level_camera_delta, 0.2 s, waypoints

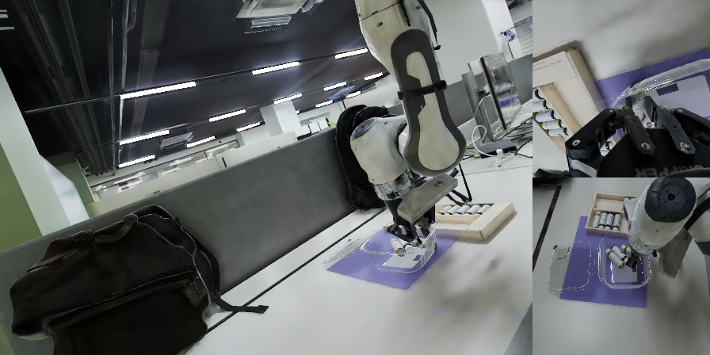R 303 330 686, 23 95 23, -96 26 -13, 21. Camera 362, -2 5 100, 93 37 0

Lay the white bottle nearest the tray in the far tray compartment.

R490452492492498507479
